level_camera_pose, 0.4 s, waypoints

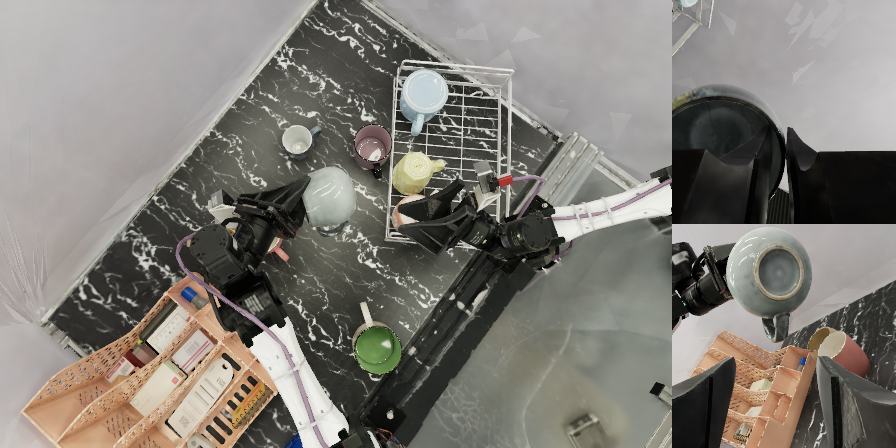R 123 759 118, -89 -22 40, 11 73 67, 60. L -57 705 163, 40 25 88, -37 -83 41, 7. Camera 1057, 0 99 13, 100 0 0
R531690279411478540511573567060 L486676291540525588463417541007

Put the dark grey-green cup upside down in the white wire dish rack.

R528682273413461530493571571060 L487668288541519589460416536000
